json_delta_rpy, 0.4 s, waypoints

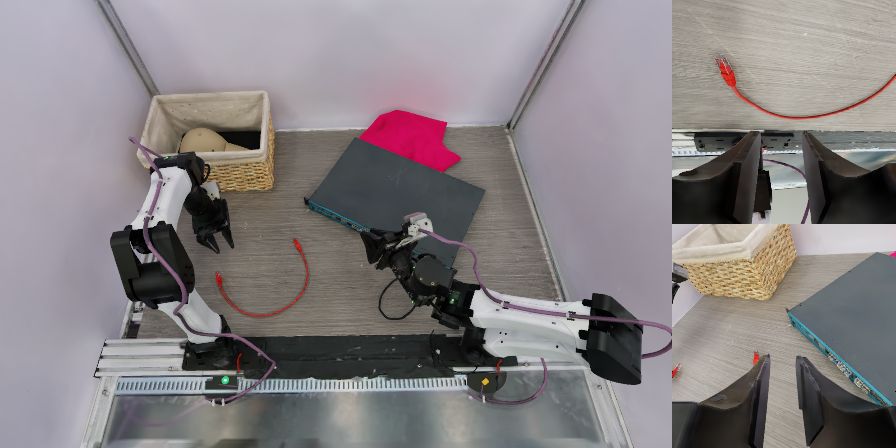R 220 -56 220, 88 47 1, 45 -84 -31, 20. L 251 312 121, -7 -16 -99, 28 -95 13, 33. Camera -174 6 951, 50 2 -87, -1 -100 -3

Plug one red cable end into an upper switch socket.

{"right": {"position": {"x": -41.2, "y": 43.7, "z": 60.7}, "rotation": {"roll": 2.8, "pitch": -13.7, "yaw": 27.9}, "grip": 0.31}, "left": {"position": {"x": -27.1, "y": 40.0, "z": -65.3}, "rotation": {"roll": 6.0, "pitch": 6.3, "yaw": -1.4}, "grip": 0.39}}
